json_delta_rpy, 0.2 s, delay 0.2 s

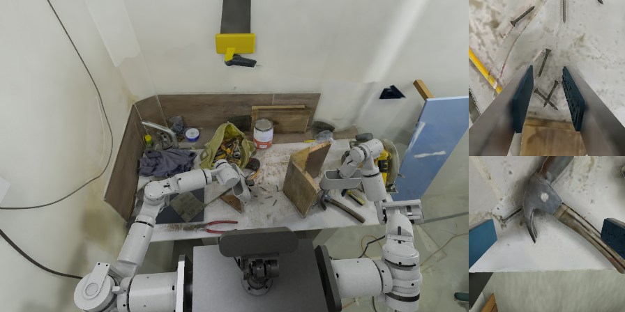R 403 -423 92, -2 1 -100, -2 -100 0, 94. L 457 -46 50, 4 -40 -92, -98 -17 3, 26. Camera -103 48 1203, 56 -2 -83, -7 -100 -2

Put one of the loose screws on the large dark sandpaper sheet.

{"left": {"position": {"x": 1.8, "y": -7.9, "z": -9.1}, "rotation": {"roll": -0.2, "pitch": -0.6, "yaw": 0.5}}}
